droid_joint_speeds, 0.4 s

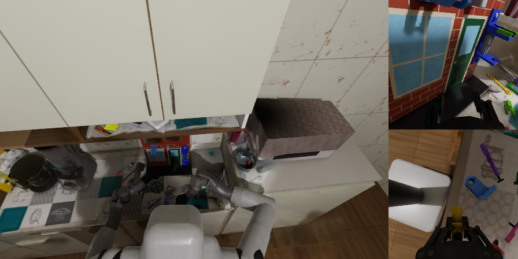R joints 61 31 -82 -98 17 37 59, 312 38 69, -18 47 -86, 94 33 -2, 17. L joints -1 33 10 -93 -42 17 -27, 522 154 115, 74 -65 -20, -59 -76 27, 51. Camera -78 -32 1231, 63 -2 -77, -1 -100 2

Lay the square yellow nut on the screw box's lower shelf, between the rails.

[-0.12, 0.80, 0.54, -0.60, 0.42, 0.21, -0.30, 1.00, 0.89, -0.73, 0.22, -0.64, 0.43, -0.86, 0.86, 0.30]
